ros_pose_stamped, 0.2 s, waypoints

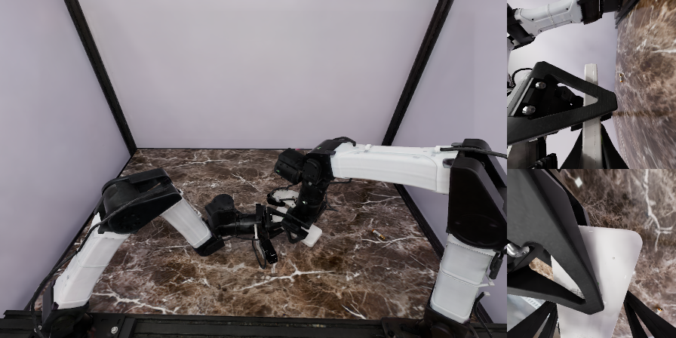R 223 -126 109, -2 10 -99, 81 -58 -7, 79. L 240 -100 121, 3 -100 8, 5 -7 -100, 17. Camera -176 -18 657, 77 3 -64, 3 -100 -1
right_pose: {position: {x: 0.2229, y: -0.1262, z: 0.1094}, orientation: {x: -0.888, y: -0.457, z: -0.015, w: 0.049}}
right_gripper: {position: 0.0792}
left_pose: {position: {x: 0.2399, y: -0.0998, z: 0.1214}, orientation: {x: 0.007, y: 0.679, z: -0.733, w: 0.031}}
left_gripper: {position: 0.0173}

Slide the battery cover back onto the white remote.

right_pose: {position: {x: 0.2003, y: -0.1665, z: 0.1543}, orientation: {x: -0.891, y: -0.454, z: 0.008, w: 0.020}}
right_gripper: {position: 0.0802}
left_pose: {position: {x: 0.2558, y: -0.0939, z: 0.1005}, orientation: {x: -0.031, y: 0.705, z: -0.708, w: 0.029}}
left_gripper: {position: 0.0000}
